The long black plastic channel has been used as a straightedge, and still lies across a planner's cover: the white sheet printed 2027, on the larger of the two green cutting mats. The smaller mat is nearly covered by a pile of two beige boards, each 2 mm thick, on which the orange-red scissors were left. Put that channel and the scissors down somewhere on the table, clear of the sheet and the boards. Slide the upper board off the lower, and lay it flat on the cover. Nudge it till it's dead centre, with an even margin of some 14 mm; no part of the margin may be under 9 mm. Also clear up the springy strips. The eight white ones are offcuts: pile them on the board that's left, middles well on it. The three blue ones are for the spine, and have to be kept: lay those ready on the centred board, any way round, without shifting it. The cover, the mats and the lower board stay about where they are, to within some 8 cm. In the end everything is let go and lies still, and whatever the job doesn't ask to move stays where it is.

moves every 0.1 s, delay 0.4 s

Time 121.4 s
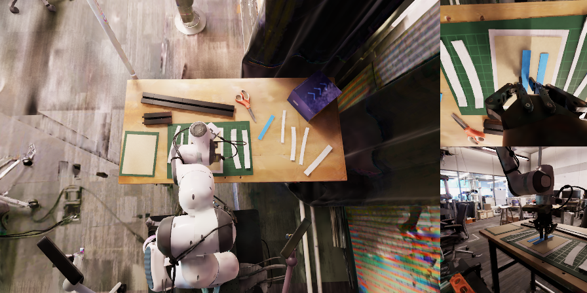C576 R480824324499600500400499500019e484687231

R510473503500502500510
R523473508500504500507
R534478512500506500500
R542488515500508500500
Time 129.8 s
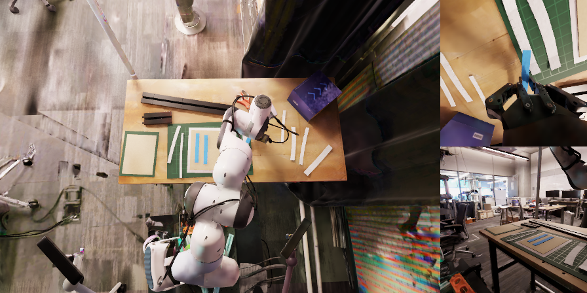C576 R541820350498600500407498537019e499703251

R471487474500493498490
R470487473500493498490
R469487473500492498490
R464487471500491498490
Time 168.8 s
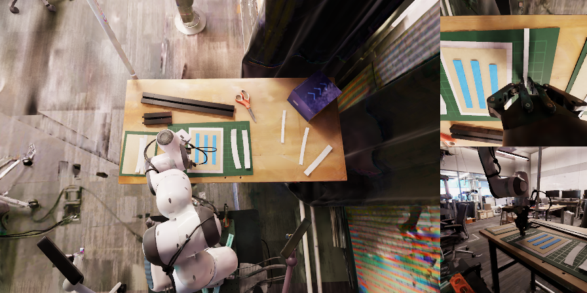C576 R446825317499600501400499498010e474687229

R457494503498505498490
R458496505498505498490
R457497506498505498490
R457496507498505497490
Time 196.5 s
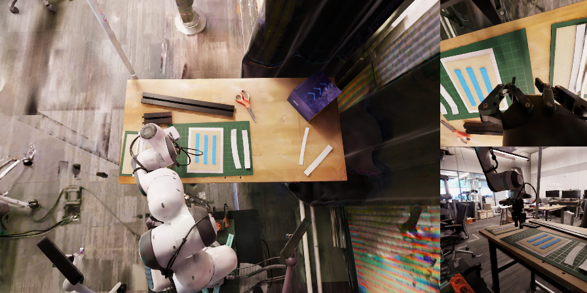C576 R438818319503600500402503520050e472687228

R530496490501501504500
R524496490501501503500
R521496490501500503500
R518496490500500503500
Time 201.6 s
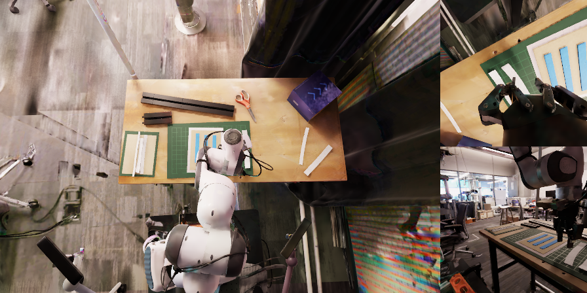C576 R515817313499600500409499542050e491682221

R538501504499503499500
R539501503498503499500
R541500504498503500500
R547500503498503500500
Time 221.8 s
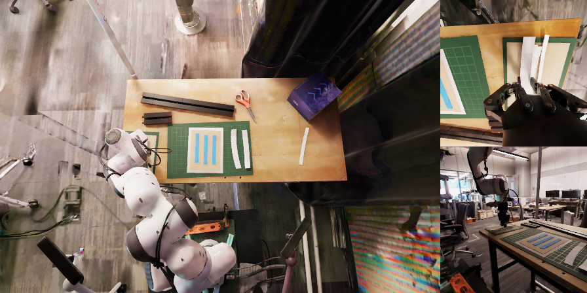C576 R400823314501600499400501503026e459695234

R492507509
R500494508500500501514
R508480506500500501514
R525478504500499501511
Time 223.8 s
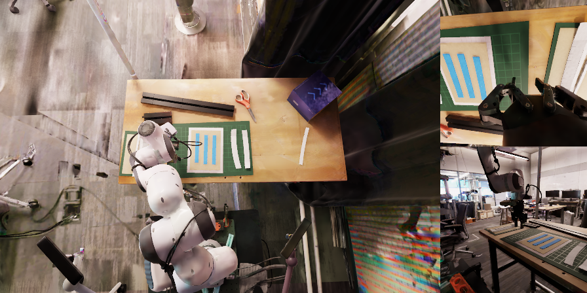C576 R434820322502600500400502503051e471689231

R540494490500497503500
R545495490500497503500
R537495490500497503500
R538494490500497503500
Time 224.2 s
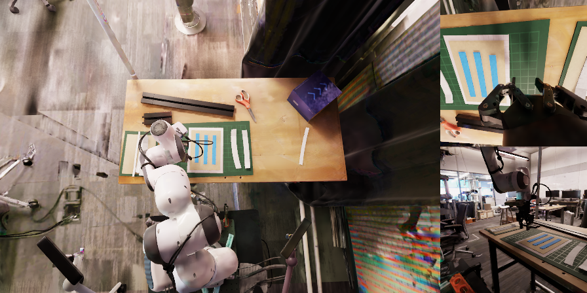C576 R447820323502600500400502502051e475687230

R538494490500497503500
R542494491500497503500
R534495491500497503500
R535495491500497503500
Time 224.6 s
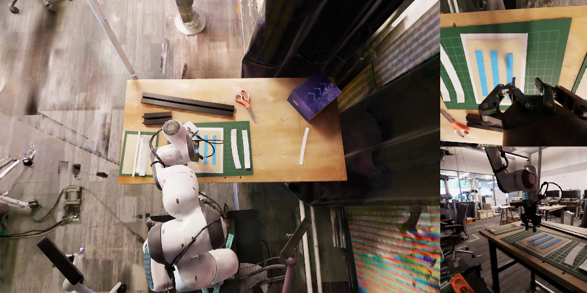C576 R459820324503600500400503501051e478686229

R536495491501497503500
R541495492501497504500
R533495491501497504500
R535495491500497504500
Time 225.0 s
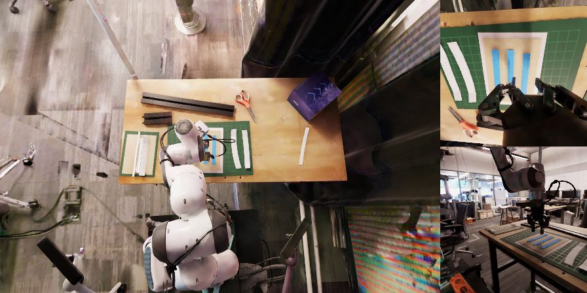C576 R471819324503600499400503500051e481686229

R536495492500497503500
R540495492501497503500
R531495492501497503500
R533495493501497503500
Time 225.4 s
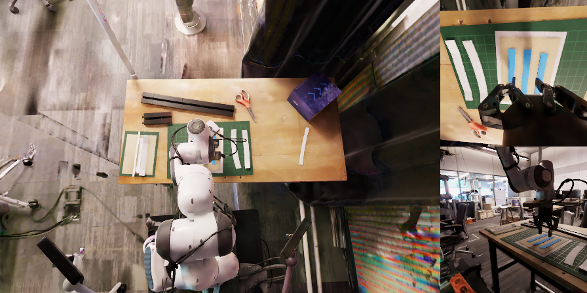C576 R483819325503600499400503499051e484686228

R535496494501497503500
R540496495501497503500
R532496496501497503500
R533496497501497503500
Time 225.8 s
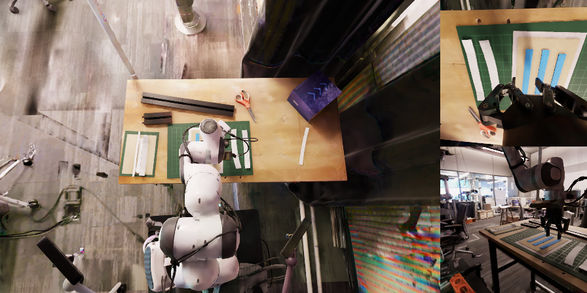C576 R495819325503600499400503498051e487686229

R535496500501497503500
R541497501501497503500
R533498502501497503500
R533502502500498503500
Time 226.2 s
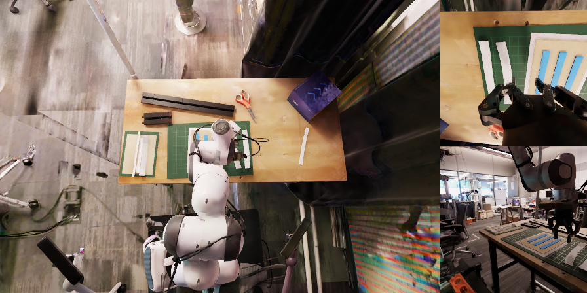C576 R507819324503600499400503497051e489686229

R530505502500497503500
R529507503500497503500
R527507503500497502500
R523505503500498502500
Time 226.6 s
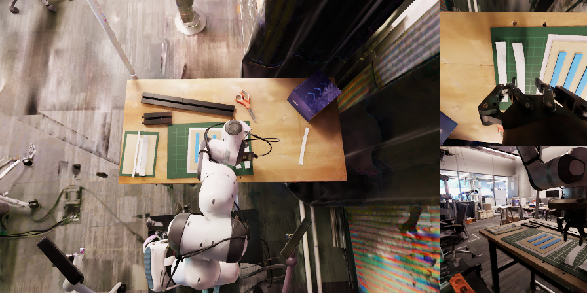C576 R519818324502600500400502496051e492686229

R517506503
R513506503501498502500
R510506502501498503500
R509506502501498503500
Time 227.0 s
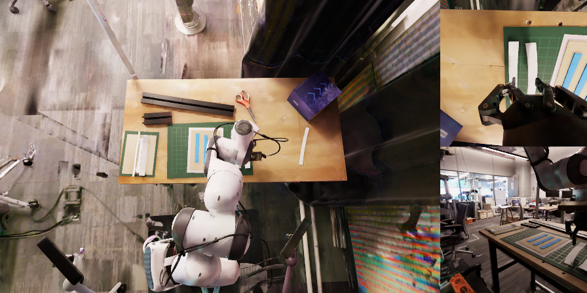C576 R527820324502600499400502495051e494687232

R509505502501498502500
R509505502501498502500
R509505502501498502500
R507504502501498502500
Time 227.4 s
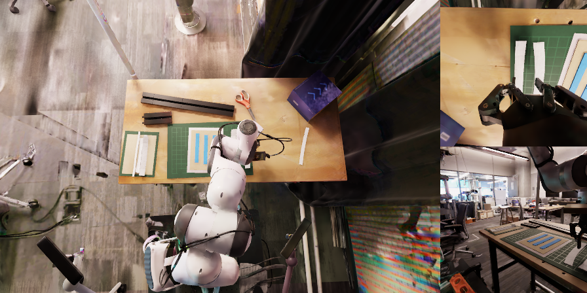C576 R531822325502600499400502495051e495689234

R505502502502498502500
R502500502502498502500
R501499502502498502500
R500499501501498502500
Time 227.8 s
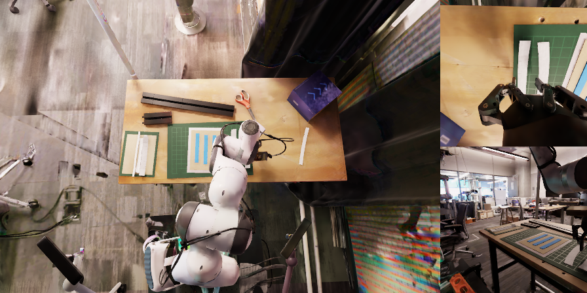C576 R534823325502600498400502495051e496690235

R500499501501498502500
hold
hold
hold
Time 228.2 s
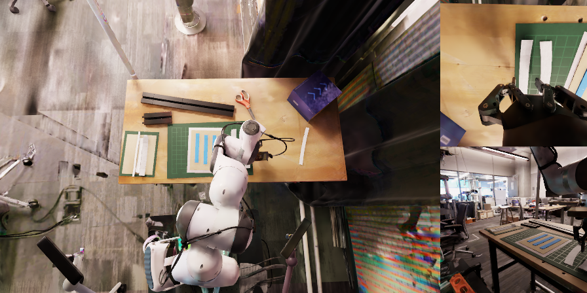C576 R534824325502600499400502495051e496690236

R502505500
R503511500
R503514500
R503515500
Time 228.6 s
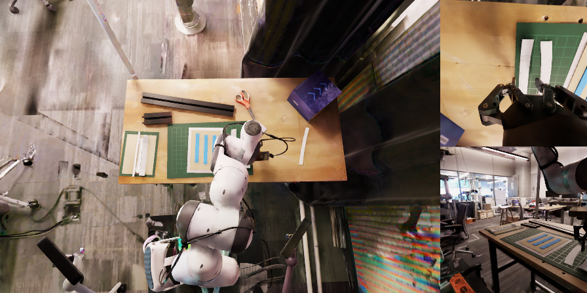C576 R534824325500600500400500493051e496690236

R501513500
R500511500
R500508501
R499507501
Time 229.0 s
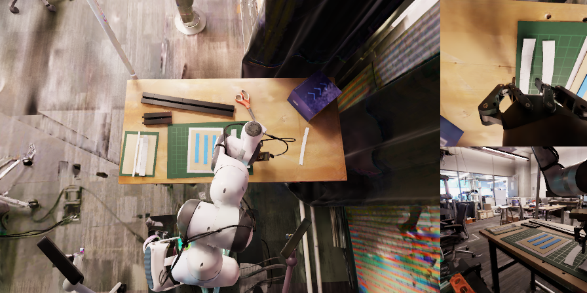C576 R535826325500600500400500493051e497691237

R499506501
R499506501
R499507501500501500460
R499507501500501500460
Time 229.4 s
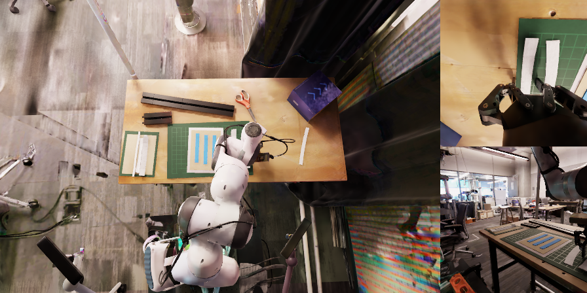C576 R535829325500600500400500493051e497692239

R500507501500501500460
R499506499500501500462
R499507498499501500471
R497504497499500500474
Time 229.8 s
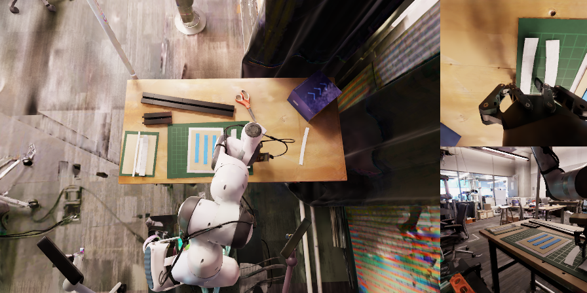C576 R535829325500600500400500493043e497692239

R497489497499500500474
R497474497499500500474
R482462496
R466453493499501500490
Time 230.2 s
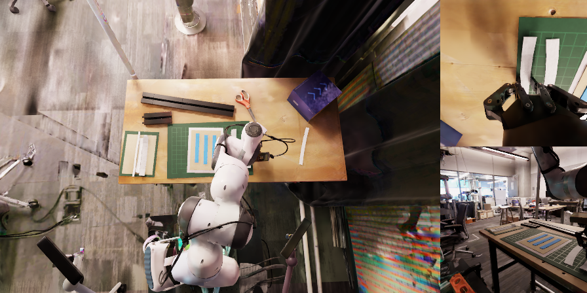C576 R535828326500600501400500493026e497692238

R453462490
R446475487498503499490
R445488482497503499490
R461495481497503499490
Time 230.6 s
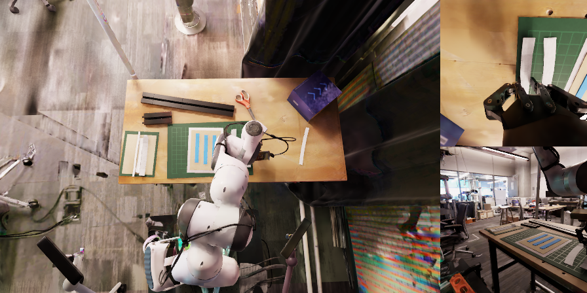C576 R534823327499600502400499493026e496691236

R462497482497503499490
R461496483497503498490
R455496484498503498490
R463495485498503498490
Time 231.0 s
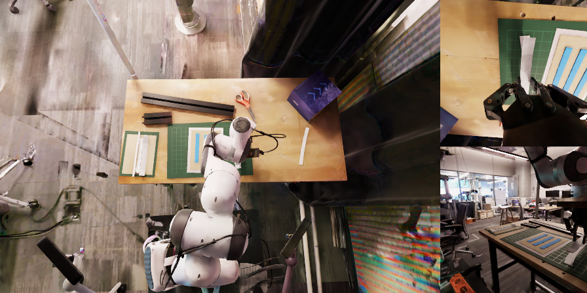C576 R520816328499600502400499492026e492687231

R462495485498503498490
R461495485499503498490
R456495485499503498490
R465495485499503498490
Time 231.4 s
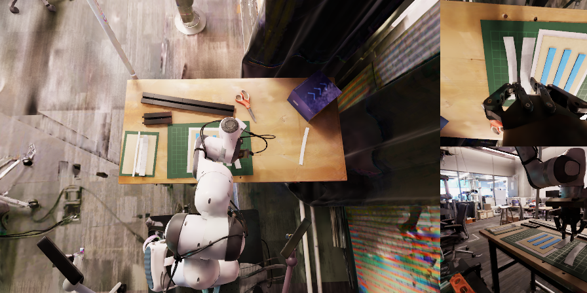C576 R508817327498600501400498493026e490686229

R464495486499503498490
R463495486499503498490
R457495486499504498490
R467495486499503498490
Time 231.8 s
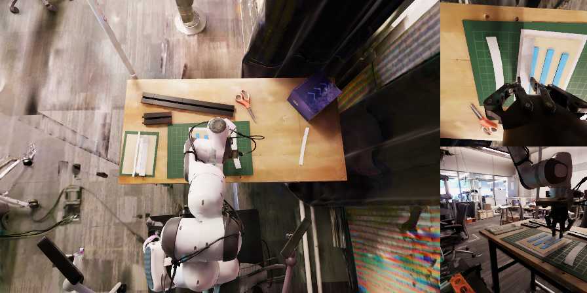C576 R496817326498600501400498494026e487685228

R465495486499503497490
R464495486499503497490
R458495486499503497490
R468495486499503497490
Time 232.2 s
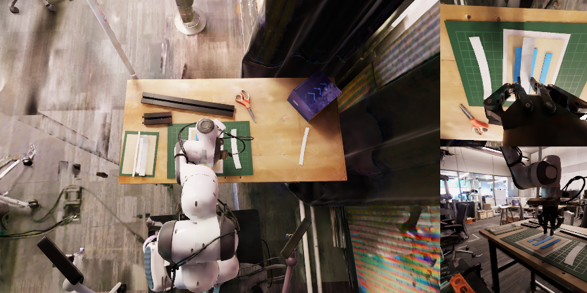C576 R485817325498600501400498495026e485685227

R467495486499503497490
R466495487499503497490
R460495487499503497490
R469495489499503497490
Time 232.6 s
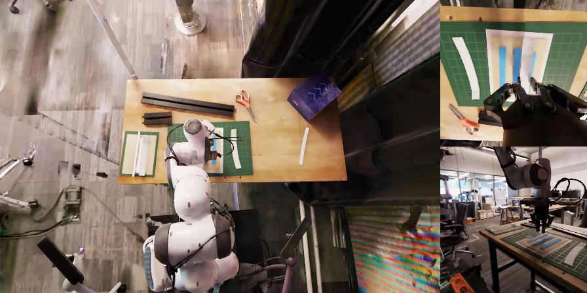C576 R473816325498600501400498495026e482685226

R468495490499503497490
R466495492499504497490
R460495493499504497490
R469496493498503497490
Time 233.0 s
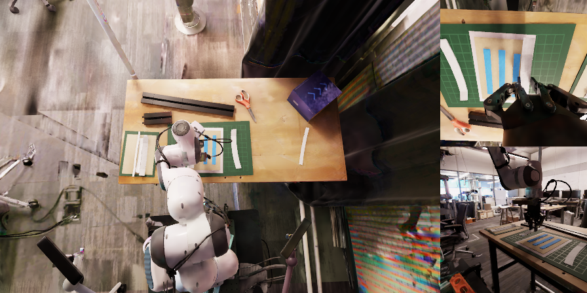C576 R461817323497600501400497496026e480685226

R468498494498503496490
R466500495498503496490
R460501496498503496490
R469501496498503496490
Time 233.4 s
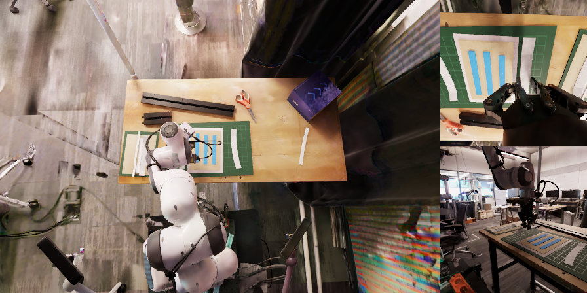C576 R450815321497600502400497497026e478685225

R468501496498503496490
R466501497498503496490
R460500497499504496490
R469500497499503496490
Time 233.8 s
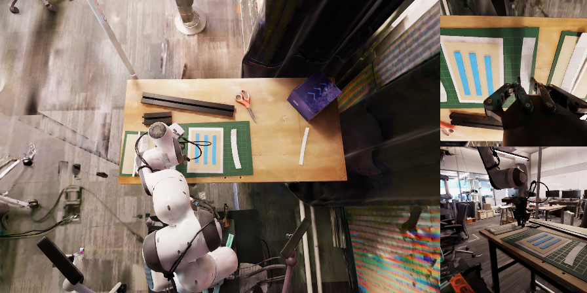C576 R438815320496600501400496498026e475686226

R468500496499503496490
R466501496498503495490
R460500497499504495490
R469500497499503495490
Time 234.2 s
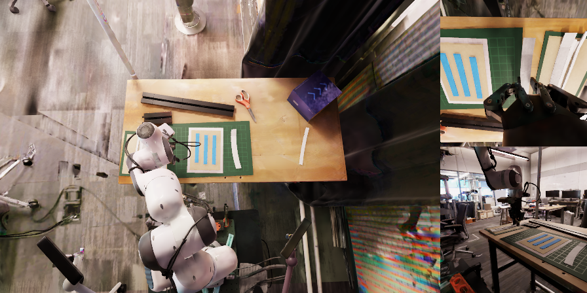C576 R427815320496600501400496498026e471687228

R468501497499503496490
R466501498499504496490
R461501498499504496490
R470500498499503496490
